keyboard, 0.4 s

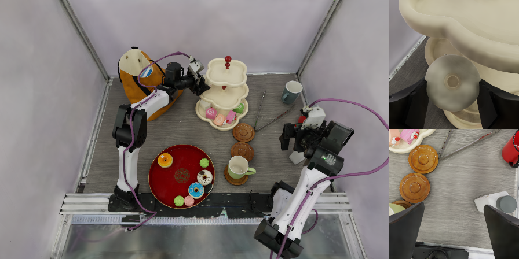R 337 709 371, -6 58 82, 100 -1 8, 84. L 18 773 712, 85 23 47, 47 5 -88, 60. Camera 963, -4 86 50, 100 4 0

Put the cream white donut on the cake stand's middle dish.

L> f1 s1 z23
